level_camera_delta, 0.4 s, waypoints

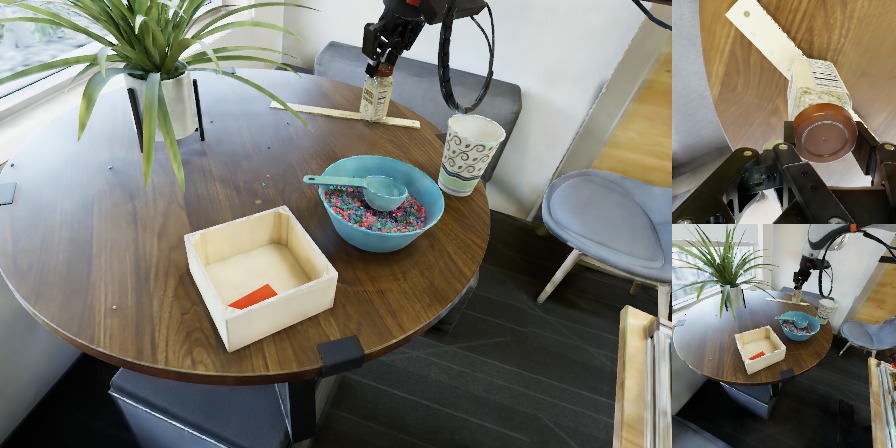R 119 311 792, -14 98 16, -73 1 -68, 45. Camera 419, 7 67 74, 99 -11 0

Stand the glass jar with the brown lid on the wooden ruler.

R488504502499500500460
